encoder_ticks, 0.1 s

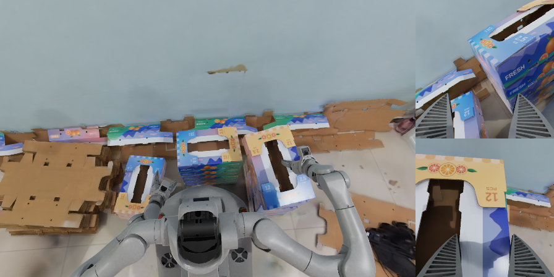R joints -142 -54 111 -134 96 -68 1, 341 -493 645, 59 -2 -81, 13 -98 13, 95. L joints 112 54 -10 -163 -30 44 30, 361 191 466, 81 -13 -57, -39 -84 -36, 118. Camera -142 -30 1746, 50 -2 -86, -7 -100 -1
435,1437,3316,527,3143,1276,2062,95,3318,2660,1932,191,1703,2553,2387,118

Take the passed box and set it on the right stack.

367,1357,3320,620,3204,1266,1974,89,3306,2609,1856,211,1609,2588,2333,120
